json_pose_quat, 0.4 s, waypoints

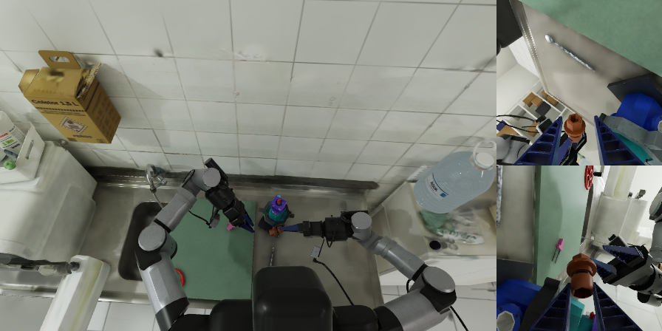R 340 -75 138, 2 95 -30, -15 30 94, 26. L 350 43 141, -48 -54 -69, 81 3 -58, 38. Camera 58 50 1170, 48 0 -88, -2 -100 -1
{"right": {"position": [0.340, -0.075, 0.138], "rotation": [0.052, -0.057, 0.803, 0.591], "gripper": 0.026}, "left": {"position": [0.350, 0.043, 0.141], "rotation": [0.017, -0.577, -0.717, 0.391], "gripper": 0.038}}

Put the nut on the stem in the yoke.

{"right": {"position": [0.327, -0.053, 0.123], "rotation": [0.075, 0.021, 0.769, 0.635], "gripper": 0.000}, "left": {"position": [0.340, 0.046, 0.113], "rotation": [-0.027, -0.588, -0.671, 0.450]}}
